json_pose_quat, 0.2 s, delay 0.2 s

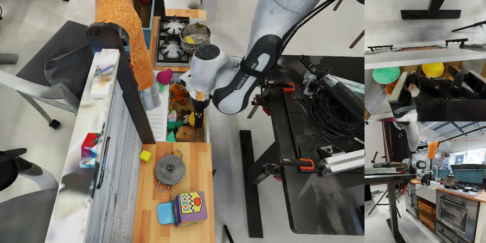R 575 -82 -47, 1 9 -100, 1 100 9, 89. Camera 619 362 786, 2 -46 -89, -100 -6 1
{"arm": {"position": [0.575, -0.082, -0.047], "rotation": [0.004, 0.003, 0.999, 0.045], "gripper": 0.089}}

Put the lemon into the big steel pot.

{"arm": {"position": [0.579, -0.083, -0.055], "rotation": [0.008, -0.003, 0.999, 0.039]}}
